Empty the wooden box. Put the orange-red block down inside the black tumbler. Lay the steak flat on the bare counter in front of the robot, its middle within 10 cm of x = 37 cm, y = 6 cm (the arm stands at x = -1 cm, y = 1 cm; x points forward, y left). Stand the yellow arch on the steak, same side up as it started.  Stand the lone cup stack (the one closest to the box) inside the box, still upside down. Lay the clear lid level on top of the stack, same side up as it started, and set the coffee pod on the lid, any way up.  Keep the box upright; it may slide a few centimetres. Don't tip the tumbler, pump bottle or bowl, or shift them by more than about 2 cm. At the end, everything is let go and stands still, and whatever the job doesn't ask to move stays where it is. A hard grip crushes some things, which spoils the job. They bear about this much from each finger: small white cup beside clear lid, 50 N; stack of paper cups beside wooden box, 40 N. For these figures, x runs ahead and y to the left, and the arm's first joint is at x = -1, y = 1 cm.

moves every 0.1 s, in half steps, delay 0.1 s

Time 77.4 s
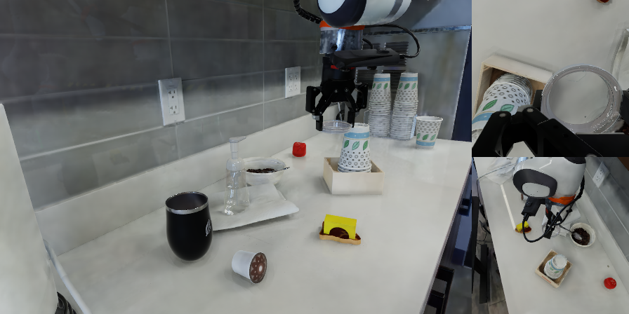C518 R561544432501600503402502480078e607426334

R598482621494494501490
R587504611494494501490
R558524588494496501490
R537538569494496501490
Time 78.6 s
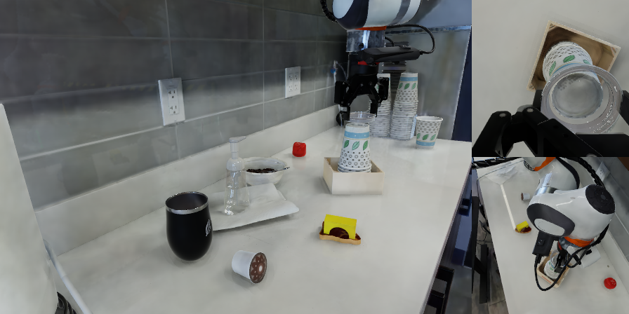C518 R582545453503600501403503477078e604431346

R495502513
R497504508
R497502504
hold
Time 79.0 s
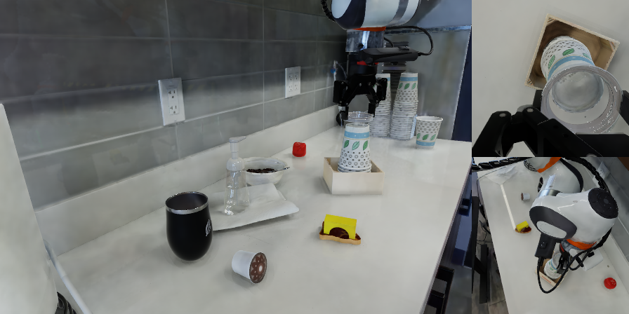C518 R582545456501600501403501476078e603431348

R497498495
R497496495
R500498496
R500498496
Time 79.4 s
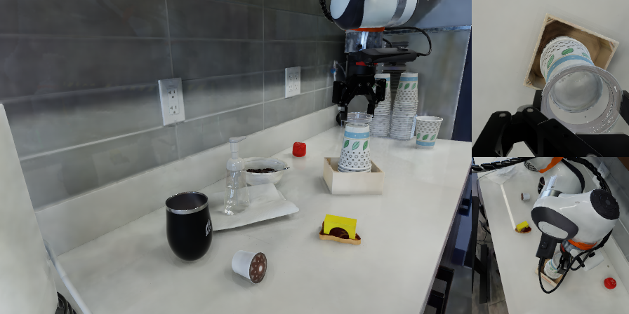C518 R581546456501600500403501476078e603432348

R501498497
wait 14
R501508497
R501514497
R501520497
R502524499
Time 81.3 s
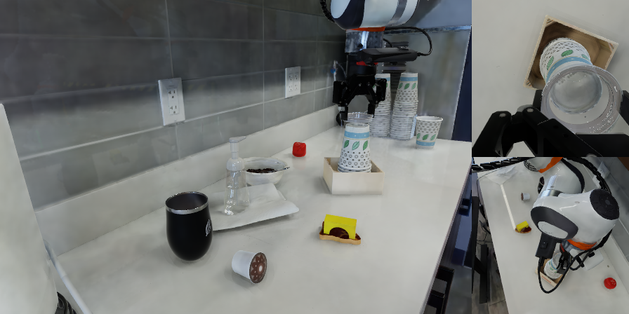C518 R581546455501600499403500476078e603432348

R501526502
R501526506
R500520509
R499514512
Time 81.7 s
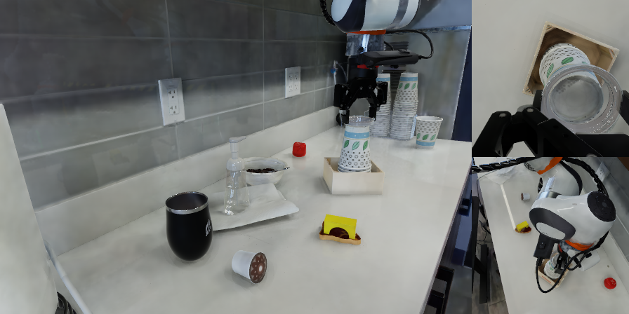C518 R582548453501600498403500476078e603432348

R498510514
R498508514
R498510514
R498510514
R498510514
R498508514
R499510512504502500514
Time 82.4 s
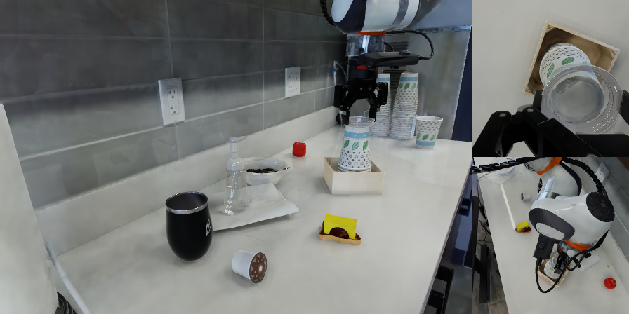C518 R582548454501600499403500476078e603432348

R499510507503500501511
R500508504503500501511
R499504503500500500505
hold
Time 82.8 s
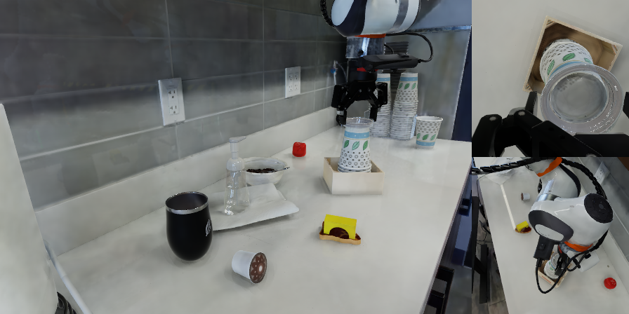C518 R582549455500600500403501477089e603432349

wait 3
R500486500
R500474500
R496452495
R491434486498496501500
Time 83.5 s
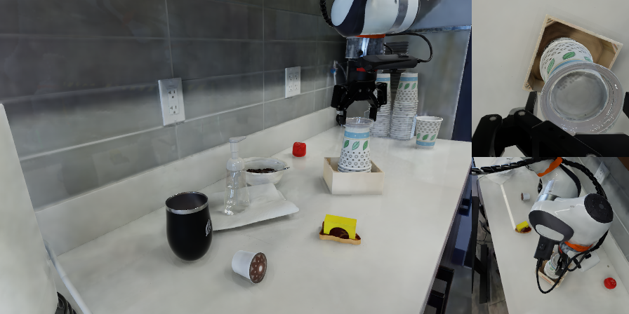C518 R581549455500600501403501477088e603432348

R464430448497488499500
R439436414497480499500
R412460376498474496494
R398482347500474496494
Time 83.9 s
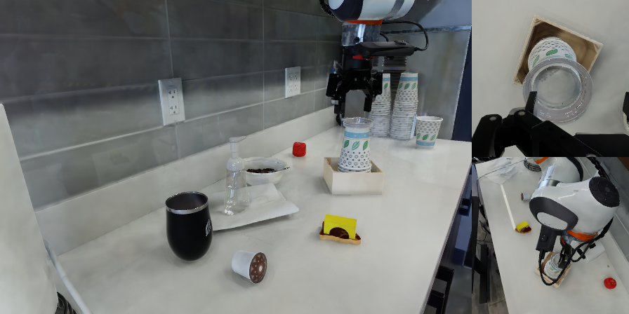C518 R575541451498600500404499471088e604430344

R395508331500476496494
R396522330500476496500
R400538337503476496500
R403548345505476496500
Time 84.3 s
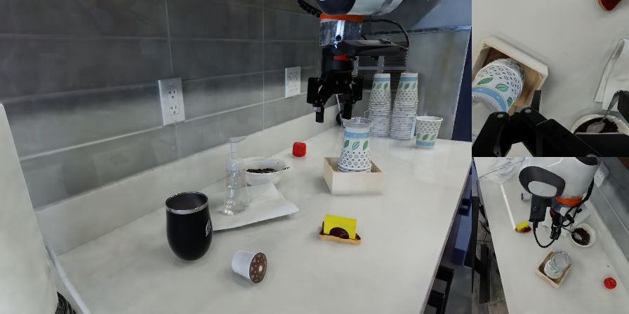C518 R556542429499600498409498458080e606426334

R405560353505476497496
R405566357505476497500
R405568362505476497493
R404570364504476498500
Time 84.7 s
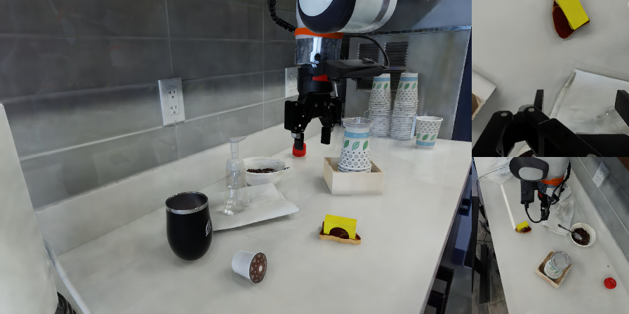C518 R538552408499600498416499446076e604426330

R400572366504478498500
R397576369504478498500
R395578369504478498500
R394578371503478496500
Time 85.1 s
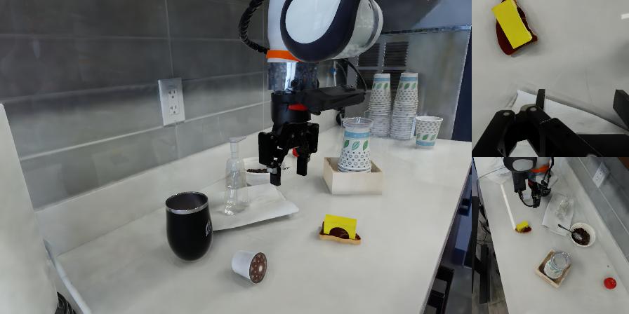C518 R522561387499600499423499436073e598427329

R405572386503476496493
R415566401503476496493
R431556431504484498495
R444548453504490498500
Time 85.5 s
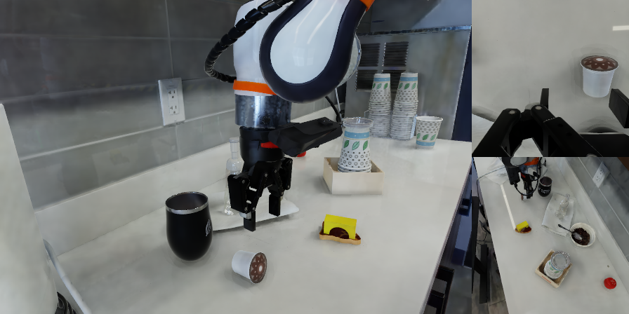C518 R508572367499600499432499427066e589430331

R462536476504494498500
R475528490
R486518498
R492510502
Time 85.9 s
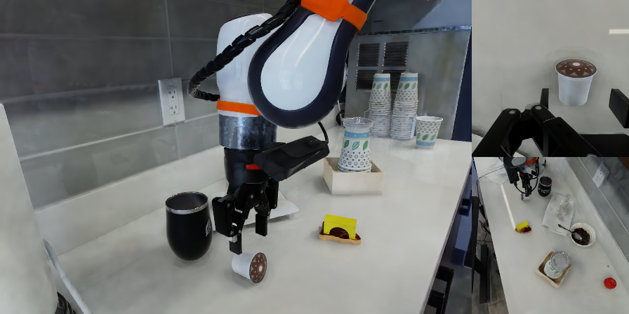C518 R503577362499600499434498425066e583432333

R494504501
R494502501
R496500502
hold
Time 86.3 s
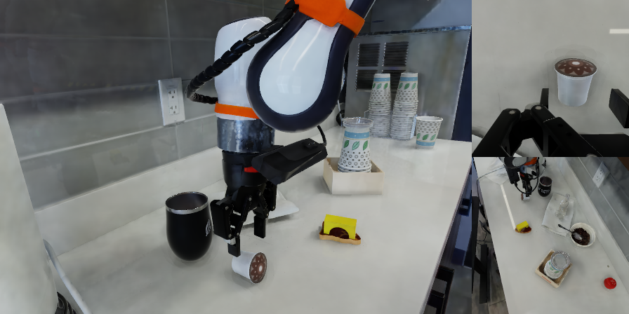C518 R502578362499600499434499425066e582433333

hold
R500502504
R502502504
hold
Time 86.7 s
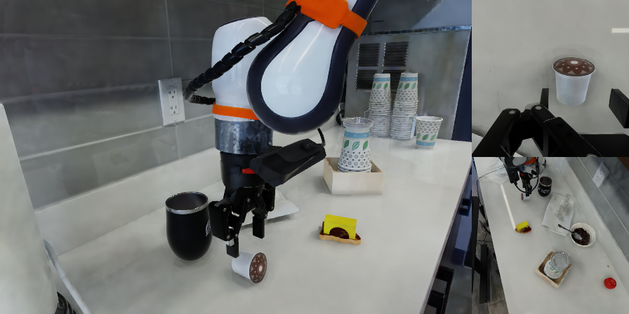C518 R502578362500600500434500425066e582433333

hold
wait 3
R493518503
R487536504
R487550504
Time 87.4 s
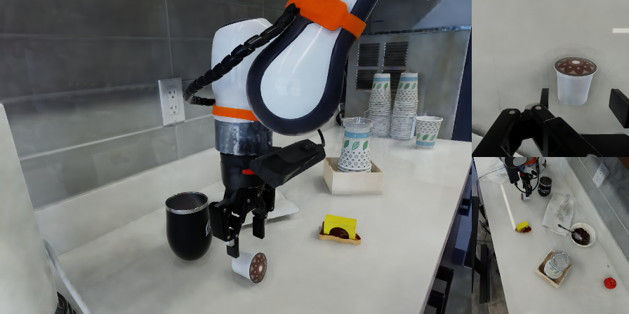C518 R502579363500600501434501425066e581433333

R488558503
R492552502
R495542503
R495530503
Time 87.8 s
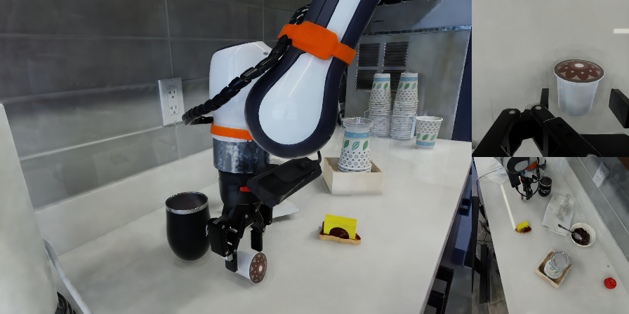C518 R501586363501600500434501424066e576437336

R495522503
R502508499
R509496496
R509492496500500500460
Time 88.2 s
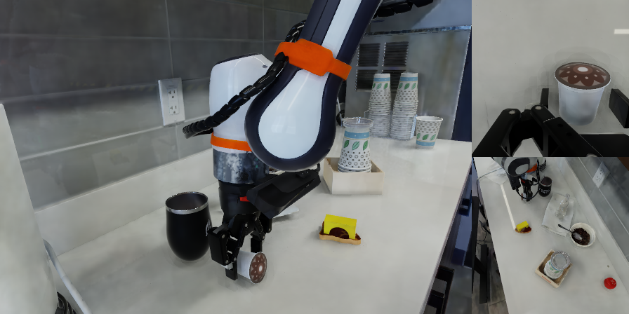C518 R501589363501600500434501425066e573438337

R509492496500500500460
R509492496500500500460
R509492496500500500460
R509492496500500500460
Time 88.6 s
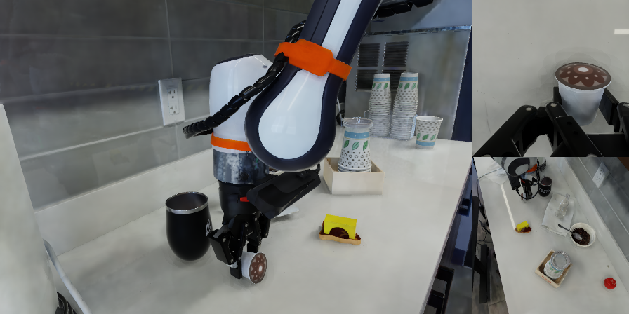C518 R501589363501600500434501425039e573438337

R509492496500500500466
R509492496500500500466
R507492497500500500466
R505492497
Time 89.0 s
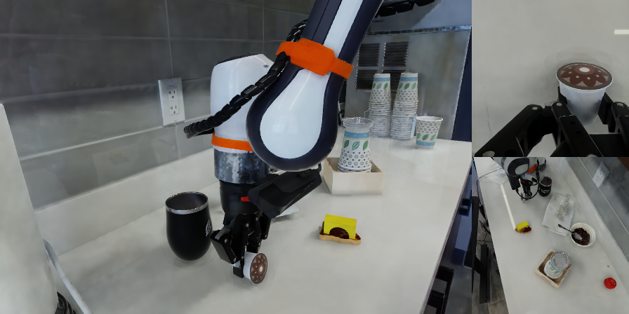C518 R502589363501600500434501424035e574438337

R504494498
hold
hold
hold
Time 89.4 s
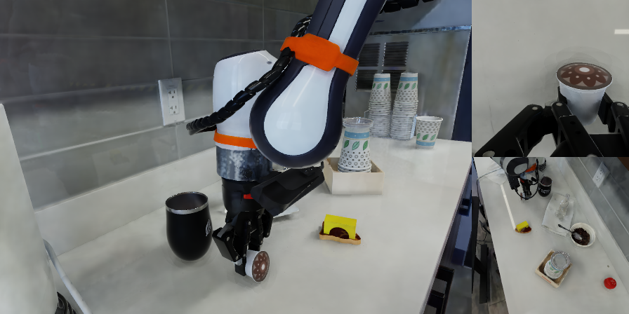C518 R502588363501600500434501424035e575437337

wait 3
R497490499
R497478499
R511446513
R524418526
R552392557
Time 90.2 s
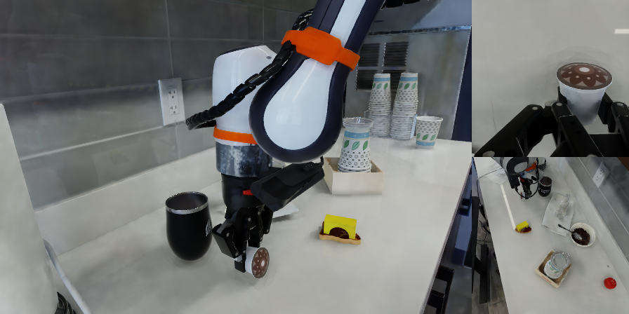C518 R502585363501600501434501425034e577436336

R577378583
R599374601
R612376608
R614382612
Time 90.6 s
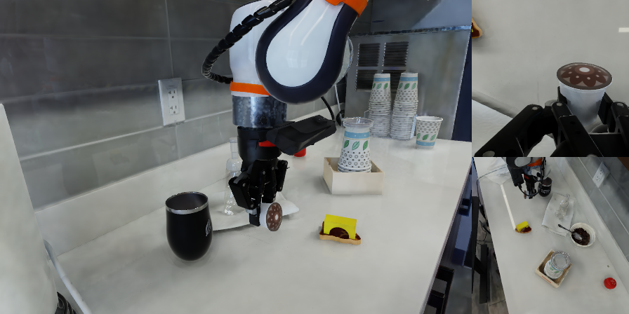C518 R511569376501600501433502425035e590429332

R609388612
R603394617
R596400622497496504490
R587412636497496504490
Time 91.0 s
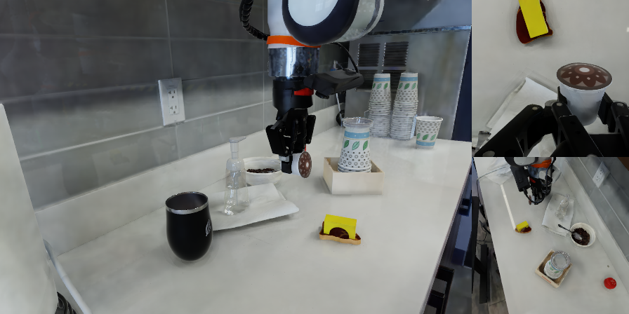C518 R528552394502600502433502426035e603425327

R579422646497496504490
R583440651496496502490
R591454654496496502490
R604472652496494500490
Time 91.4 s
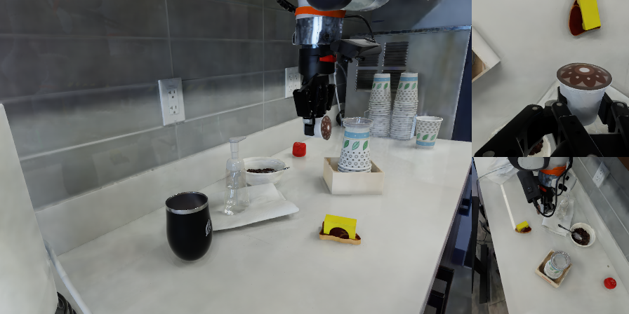C518 R543540414500600502433502426035e608425326

R610484651496494500490
R617496648496496500490
R618500645496496500490
R608504632496496500490
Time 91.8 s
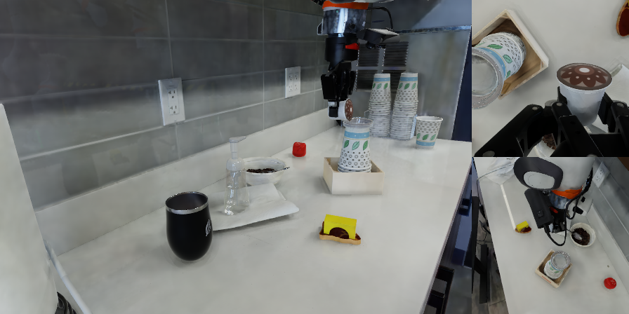C518 R562536434501600502433502426035e609426332

R596506621496496500490
R570510600496494500490
R551512582496494502490
R529514561496494502490
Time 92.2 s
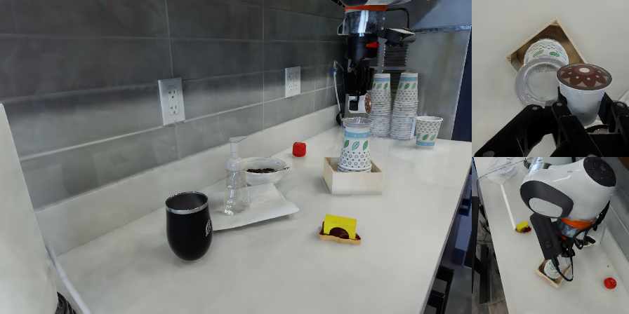C518 R578535448501600501433502426035e608428339

R516514548
R507512537
R500508529
R499506525
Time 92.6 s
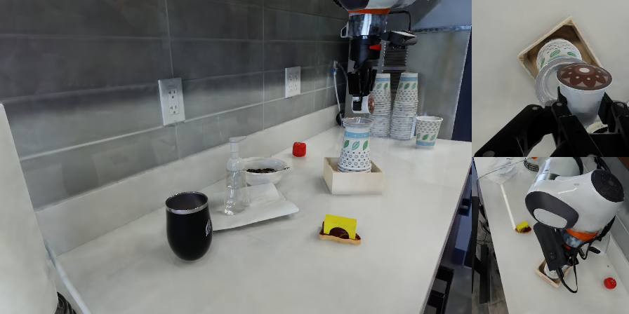C518 R581537452501600501434501425035e606429342

R500506522
R499506521
R501506520
R501506520
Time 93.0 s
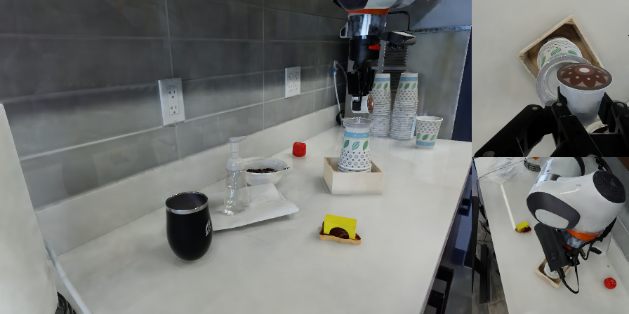C518 R581537453500600501434501425035e606429343

R501506515
R500504509
hold
hold
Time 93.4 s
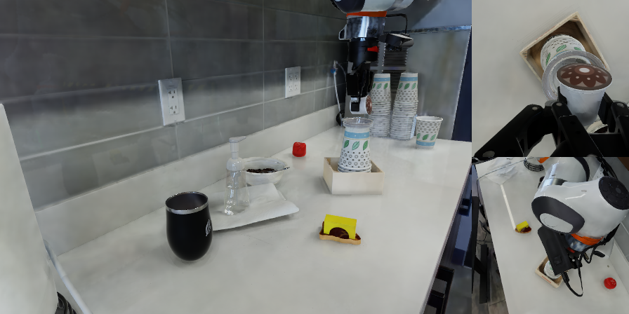C518 R581538456500600500435500424035e605430346

R500496496
R500496496
R500496496
R500496496
R500496496
R500496496
R500496496
R500498496
R500498496
R500500496
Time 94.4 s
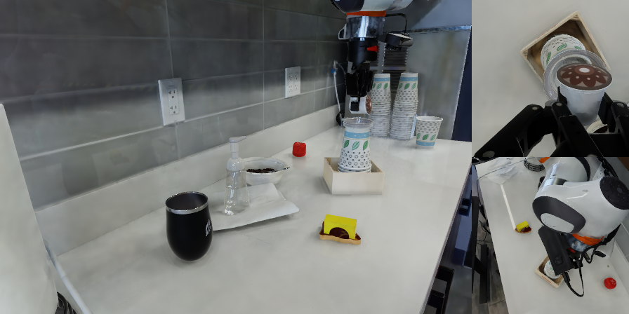C518 R581537456500600500435500424035e605430346

R500502496
R500502496
R500502496
R501502497
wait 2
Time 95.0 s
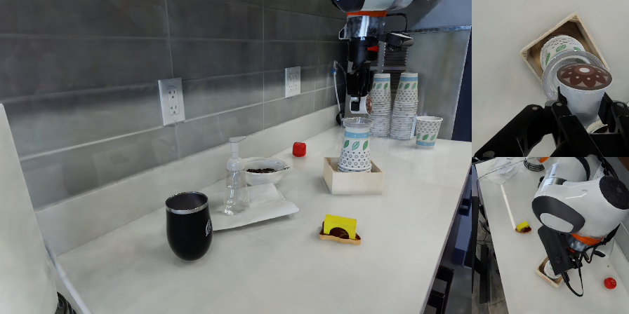C518 R581537455500600500435500424035e605430346

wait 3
R501508506
R503516512
R503524512
R502534513
R501536515
R501536515
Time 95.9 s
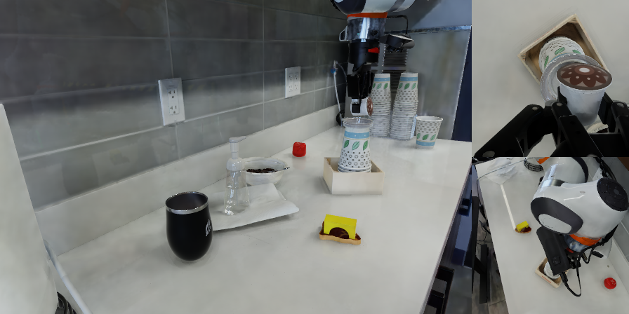C518 R581539455500600499435499424035e605430346

R500534518
R500530518
R500520518
R501512515
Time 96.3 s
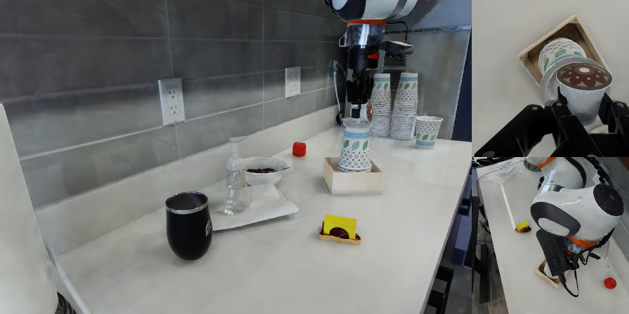C518 R582542455500600499435499424035e604431347

R501508515
R501508515
R501508515
R501508515
R500508513
R499508512
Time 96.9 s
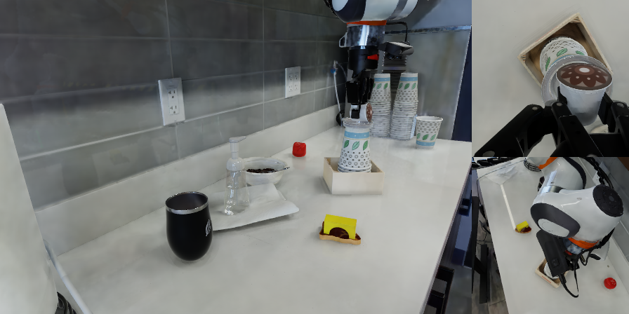C518 R582542455500600500435500424035e604431347

R500506509502500499522
R499502507500500500522
R498500505500500500522
R499496503500500500514
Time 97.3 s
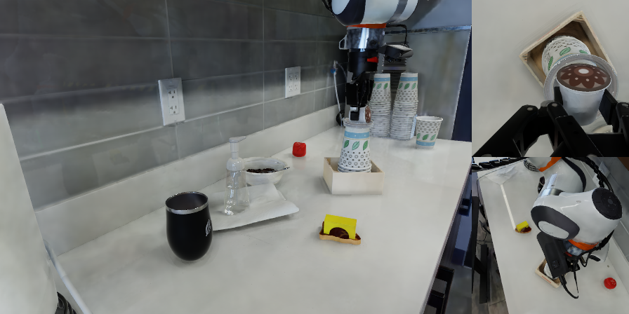C518 R582544456500600500435500424042e604431348

R499496503500500500505
hold
hold
hold
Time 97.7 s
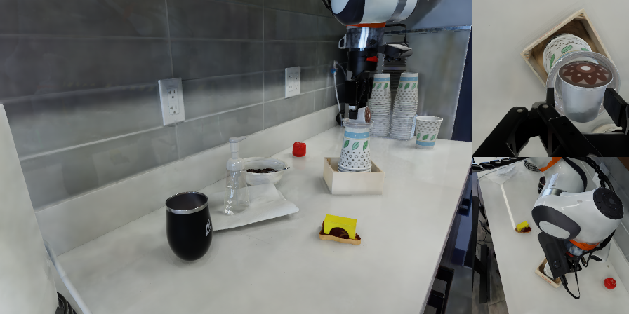C518 R582543457500600501435500424056e604431348

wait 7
R499488498499500498515
R499476498499500498515
R499464498500500500530
R499454498500500500520
